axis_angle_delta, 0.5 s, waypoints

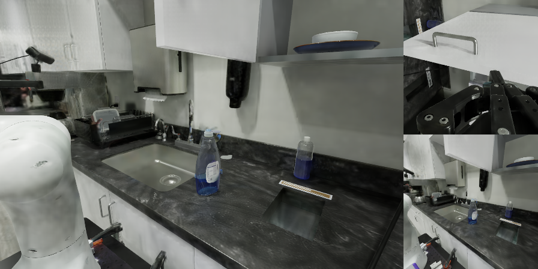R 72 -163 865, 88 -25 -41, 41 -6 91, 0. Camera -118 -450 558, 80 53 -27, 56 -83 1

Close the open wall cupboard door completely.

position: 5.0 1.3 -0.9; rotation: 0.94 0.05 -0.33 3.0; gripper: 0.0
